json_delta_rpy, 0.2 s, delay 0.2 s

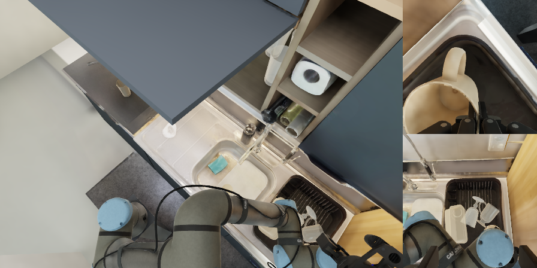R 375 -315 612, 46 2 -89, 0 -100 -1, 88. L 394 -368 172, 3 -5 -100, -76 65 -6, 5. Camera 133 -41 1290, 32 30 -90, 68 -73 0

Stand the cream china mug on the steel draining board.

{"left": {"position": {"x": 54.9, "y": 70.6, "z": 49.8}, "rotation": {"roll": -4.8, "pitch": -2.9, "yaw": 10.8}, "grip": 0.00}}
